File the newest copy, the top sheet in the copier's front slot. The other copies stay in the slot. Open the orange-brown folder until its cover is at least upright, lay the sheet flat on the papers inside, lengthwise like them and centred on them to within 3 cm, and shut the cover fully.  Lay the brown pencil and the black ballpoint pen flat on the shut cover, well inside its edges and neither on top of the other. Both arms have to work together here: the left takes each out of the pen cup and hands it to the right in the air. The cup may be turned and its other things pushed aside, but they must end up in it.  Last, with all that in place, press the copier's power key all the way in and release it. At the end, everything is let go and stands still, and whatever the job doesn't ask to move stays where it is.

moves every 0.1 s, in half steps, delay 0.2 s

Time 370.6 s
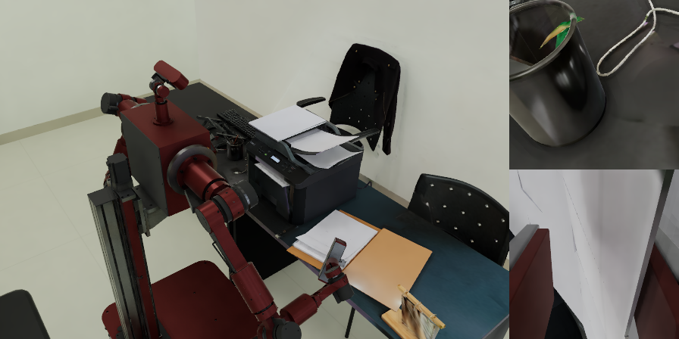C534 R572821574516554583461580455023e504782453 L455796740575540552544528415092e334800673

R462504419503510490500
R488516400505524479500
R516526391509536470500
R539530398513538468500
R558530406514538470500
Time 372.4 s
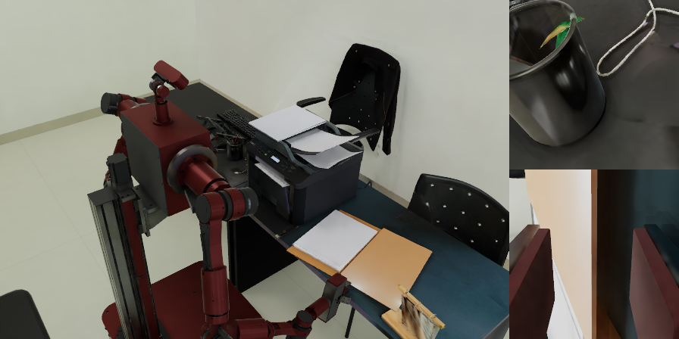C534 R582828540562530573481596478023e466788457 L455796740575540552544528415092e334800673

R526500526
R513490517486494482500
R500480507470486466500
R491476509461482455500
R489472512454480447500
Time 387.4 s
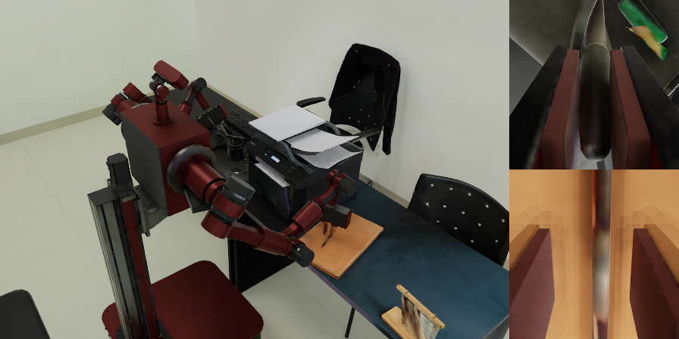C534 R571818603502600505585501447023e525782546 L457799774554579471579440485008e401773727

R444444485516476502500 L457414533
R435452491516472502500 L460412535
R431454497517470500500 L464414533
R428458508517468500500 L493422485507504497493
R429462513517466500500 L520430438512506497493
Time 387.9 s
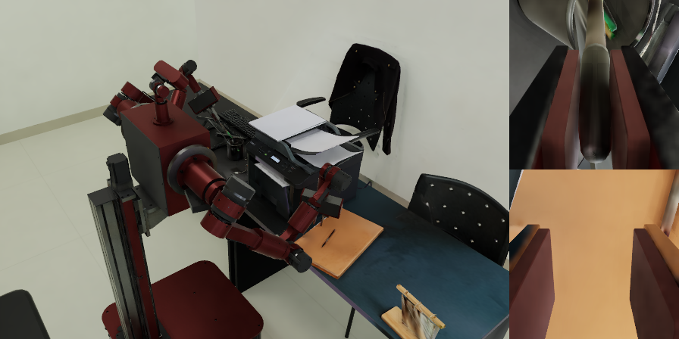C534 R557803601499598519595507469023e522785544 L446777782555579472579440485008e401765734

R429464520518466498504 L542452404522514496493
R429464528517466497500 L550468388533522494493
R430466533514464498500 L546484378535528496493
R432466537514464498500 L539494373533530494493
R432468540514464498500 L526512371526532494493e506552433
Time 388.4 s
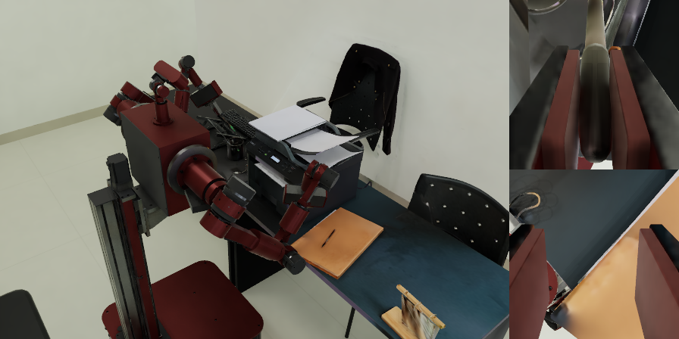C534 R540794606492595532600509499026e518787545 L454765762555581481573442464008e410766728

R434470541512464497500 L512524371521534495493e491556437
R436470545508466496500 L496536372512534497493
R436470548508466496500 L489544374503534495493
R436472548505468496500 L482550377493534493493
R436474548505470496500 L478554376486532492493e454560427
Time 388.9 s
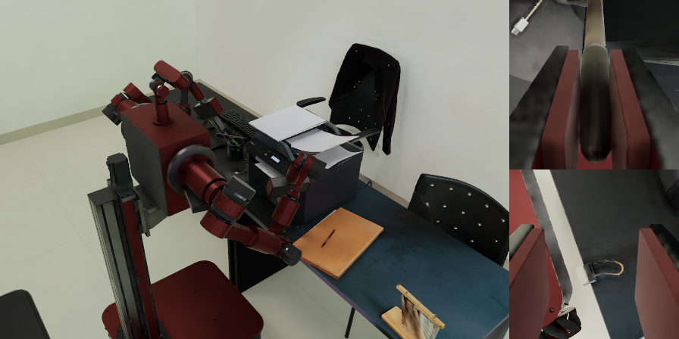C534 R522787617483591537595505532026e513785553 L458770728554582481555449434008e411779709

R437474551502470497500 L478556376475530490493e440560425
R437476551501470498500 L477556378468530489493
R437480553501472498500 L492544374460526486493
R437482553500476497500 L506534371457522484493
R439486555500478497500 L536512378456518483493e477520402
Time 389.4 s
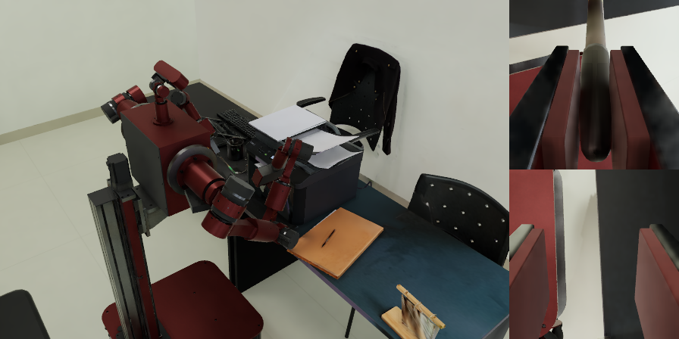C534 R503780631474591533581501559026e509778566 L453784692552567447526429435008e402793685

R439490555498480499500 L560492385454516482493e497506414
R445500549498490499500 L577482403468512487493
R453506545 L585480419480506493493
R468514531 L571490438492502497493
R478520521 L551504453
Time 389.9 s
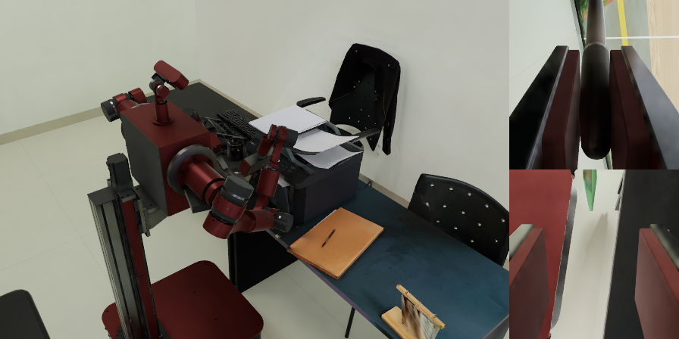C534 R489779645472592528572501570026e504773575 L469783665550539423509409460008e401795663

R489514509 L526504474
R496504502 L506502495
hold
hold
R494522508
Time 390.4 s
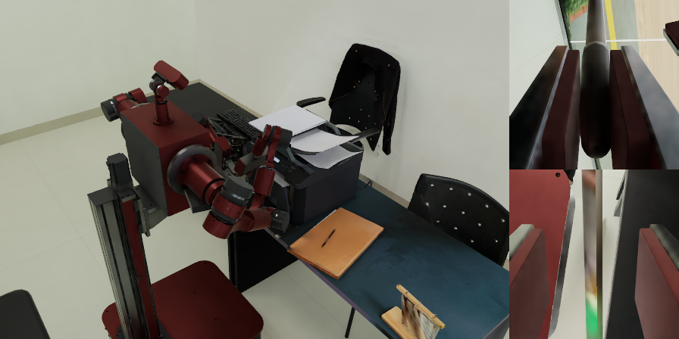C534 R486781647472592529572500570026e500774576 L476784658550539423509409460008e405793656

R487544515500498500500
R486546512500498500495
R489538512500498500495
R493522507499500502477
R497508500499500502478
R500502500500500500494
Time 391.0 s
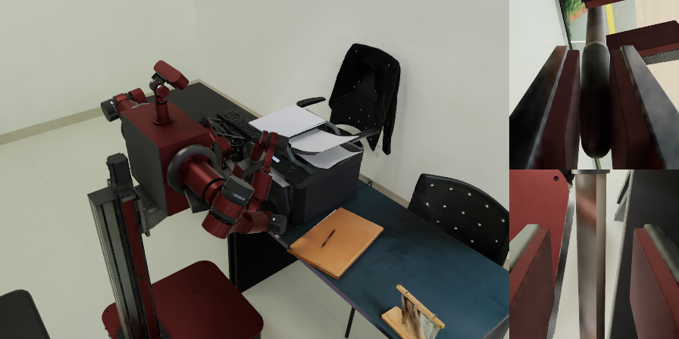C534 R483790651471591528571500571007e498776574 L476784658550539423509409460008e405793656

R500500500500500500494
R500500500500500500494
hold
L499498502500500500516
L496498502500500500516
R525500469500504497494 L489482526508500499507
R547502438500506497494 L483464552517500500500
R566504412497522493494 L507458552536500498500
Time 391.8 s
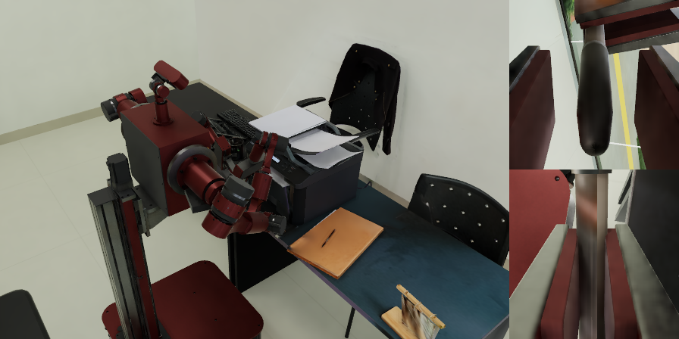C534 R484790650472592529571500571007e498777572 L475783660550539423509409459024e406793658

R572504396495536489494 L532460545554502497500
R575504392495542487494 L539464535560502496500
R578506394495546487494 L539466531558500498500
R585508401494550491494 L537468527558500498500
R590508405493554493494 L535468527558500498500
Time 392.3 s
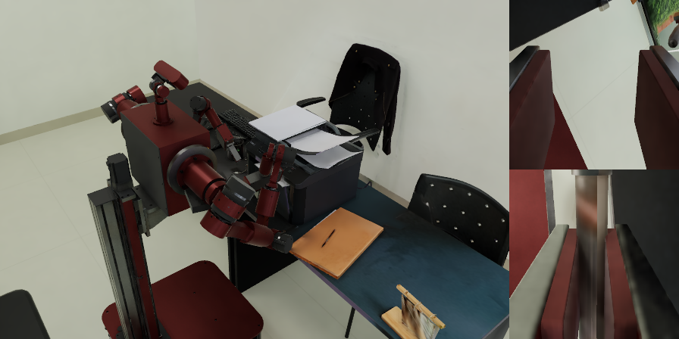C534 R501791625488594531587495549007e505785559 L480774671551566444507432427024e417788674

R598508415493554495494 L533468529558500498500
R606510424494554498494 L532468530558500498500
R615514439492554501494 L531464532558500498500
R620514453489552505494 L532462535558502498500
R625518466488550506494 L534462539556502498505
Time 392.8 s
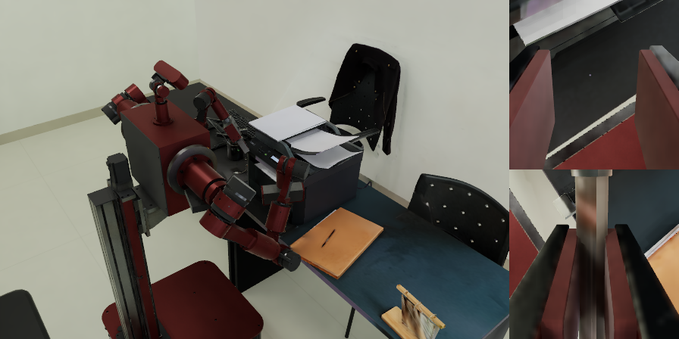C534 R530794601507597525600493497007e514788546 L490764679553584490506485401024e428777689

R628520476489546509494 L534462542551500497505
R625528486487542511494 L534478539537500497500
R623534492486540512494 L534494534523500499500
R616548499487532511494 L518500520510498500500e501500496
R611560503487526511494 L505500506e502508480
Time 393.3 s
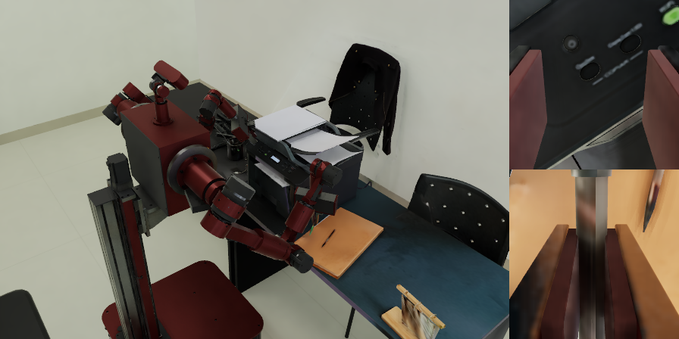C534 R563801595505599509590499457007e526783543 L498758689554581522505523403029e434767699

R590580505493514507494
R571592507
R539584504
R517570500
R506546499 Le501506481
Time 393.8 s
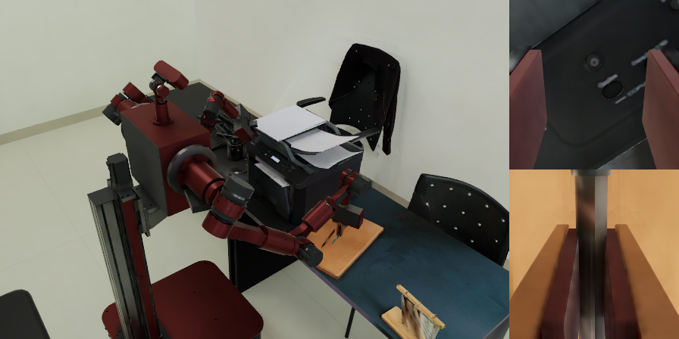C534 R585821597502600504584500445007e532779543 L499758689554580524506525403029e434768698

R500524500 Le502508477
R499508502
hold
hold
hold
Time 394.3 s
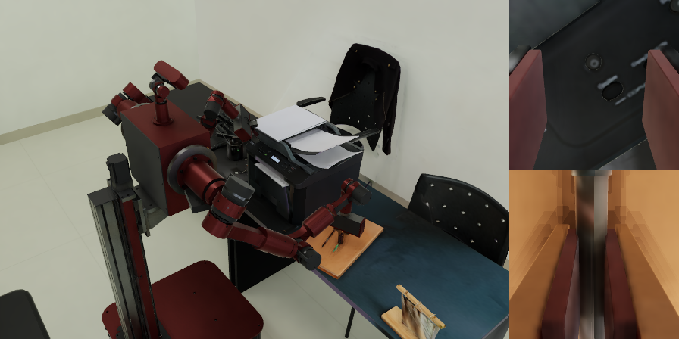C534 R585827596502600504584500445007e531780542 L499758689555580524506525403029e434768696

hold
hold
hold
hold
hold
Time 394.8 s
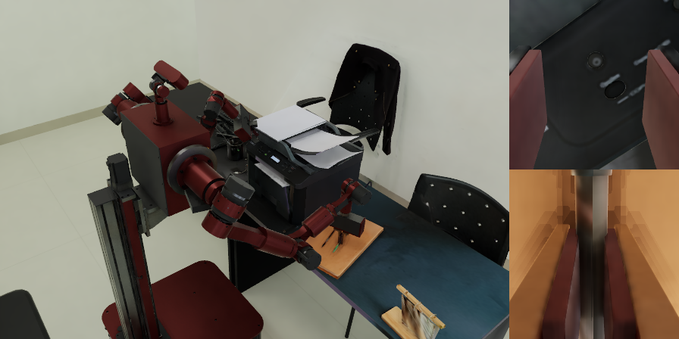C534 R585827596502600504584500445006e531780542 L499758690554580524506525403029e434768696

hold
hold
hold
hold
R502498501500500500517 L508512503500500500489
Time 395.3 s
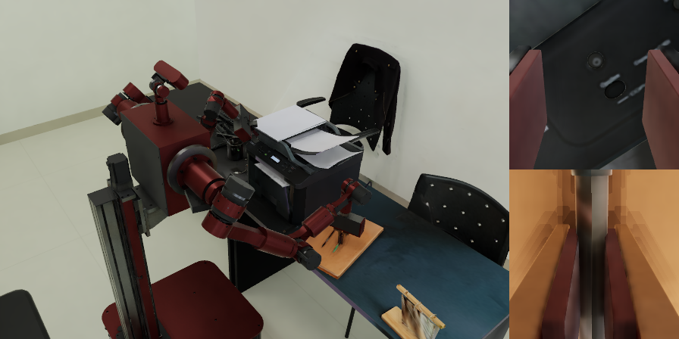C534 R585827596502600504584500445007e531780542 L499758690554580524506525403029e434769696

R500498500500500500517 L515526506500500500489
R500472497500500500506 L519532508500500500486
R498446496 L520534510500500500489
R491426489500500500522 L520532510500500500494e483520490
R486414482501500498522 L519530508e486520485
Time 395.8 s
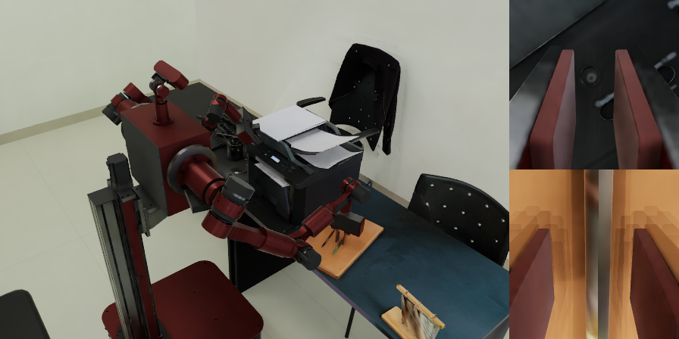C534 R584823596502600503584500446023e532780542 L503764691555580524506525403008e431771697

R484428481501500498521 L514524505499500502496
R484448481500500500515 L511516505
R491474489 L508510503
R498492496 L503508502
L502508501
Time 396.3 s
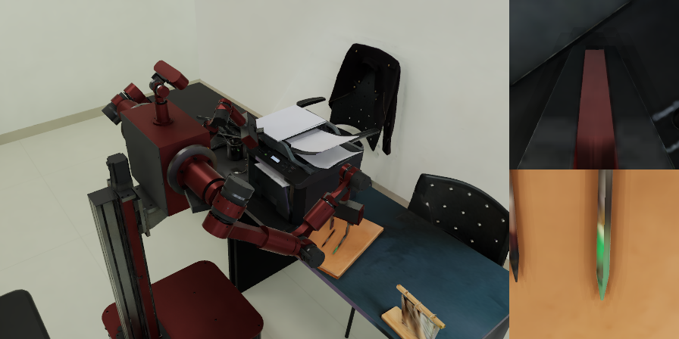C534 R581808592502600503584500446060e535778542 L507769693554581524506525403000e429774696

L502506501e496510485
L502506501e497510483
L503506500
L503506502
L503508502
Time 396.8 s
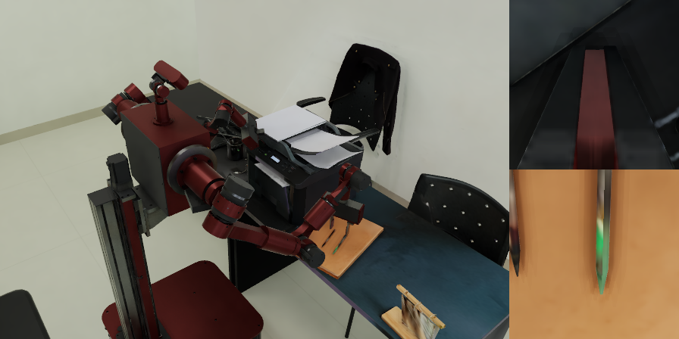C534 R581807592502600504584500446060e535777542 L507770693554580524506525403000e428776694

L503508502
L504506501
L506508502
L503508502
L500500500500500500500
L500500500
L499506502
L496498499
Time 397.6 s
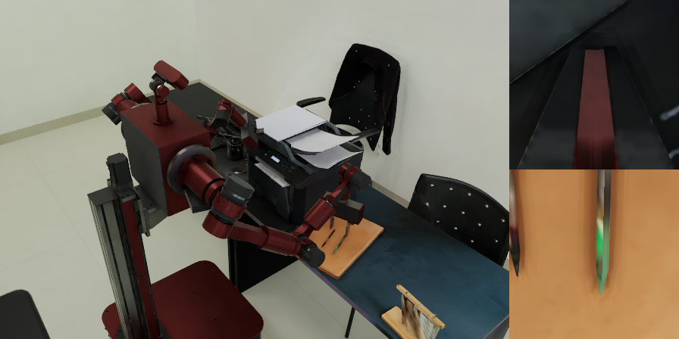C534 R581807592502600504584500446060e535777542 L507770693555580524506525403000e428776694

L488500499
L494496498
hold
hold
hold
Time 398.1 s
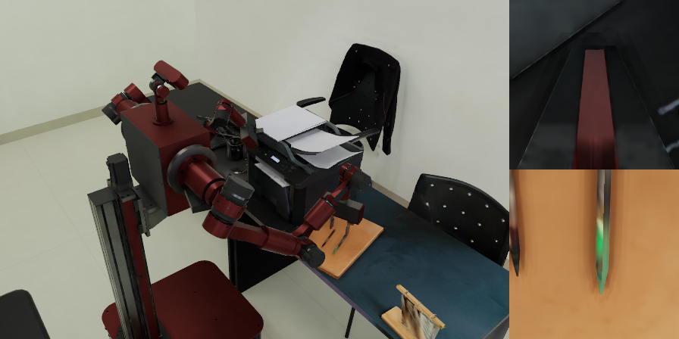C534 R581807592502600504584500446060e535777542 L506769693554581524506525403000e429775693

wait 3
L490482493
L481462489
L470450481499500502522
L460446476499500502522
L457450474500500500532
L457456474501500498524e527480463
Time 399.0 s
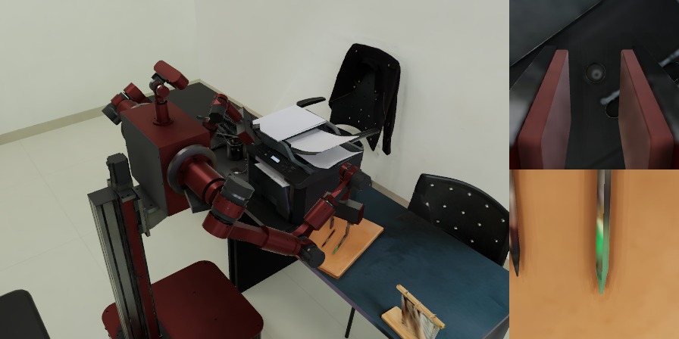C534 R581807592502600504584500446060e535777542 L500760690553581524506525403023e434772690

L465468477501500498519e521486464
L472478480500500500513
L485488490
L497496498
hold
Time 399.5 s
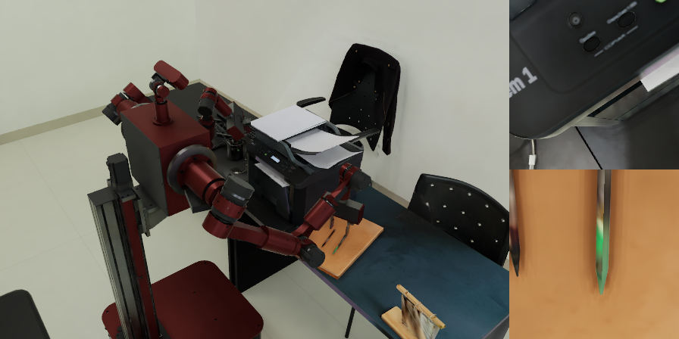C534 R581807592502600504584500446060e535777542 L492752684554581524505525403060e439768685

hold
hold
hold
hold
hold
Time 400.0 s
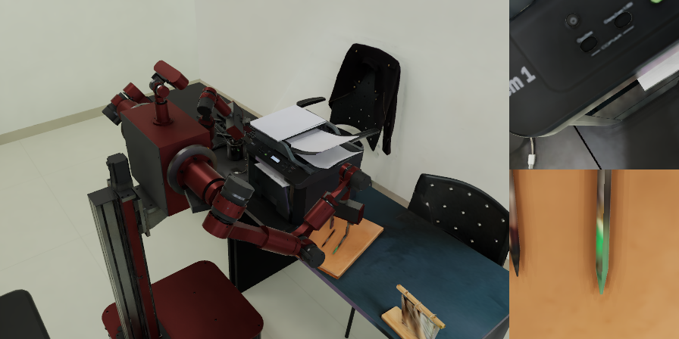C534 R581807592502600504584500446060e535777542 L492752684554581524505525403060e439767684

hold
hold
hold
hold
hold
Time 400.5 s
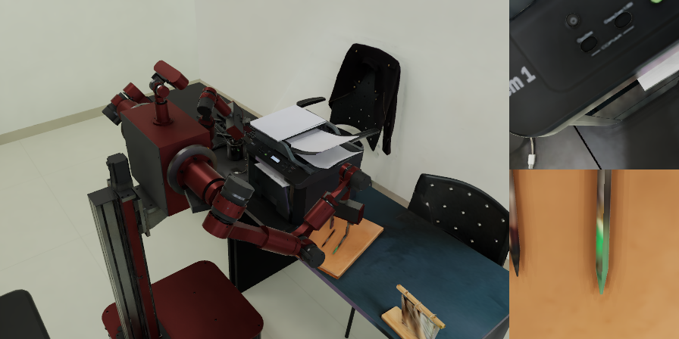C534 R581807592502600504584500446060e535777542 L492752684554581524505525403060e439767684

hold
hold
hold
hold
hold
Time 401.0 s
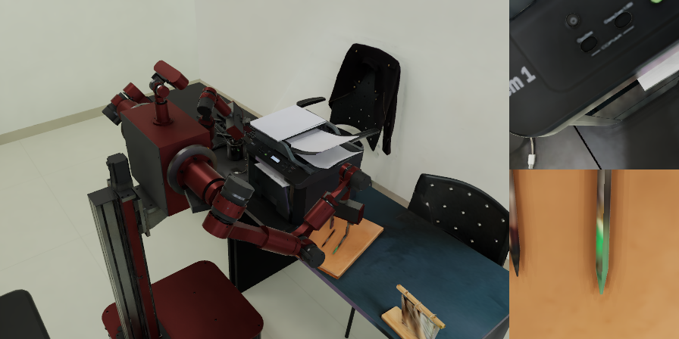C534 R581807592502600504584500446060e535777542 L492752684554581524505525403060e439767684

done
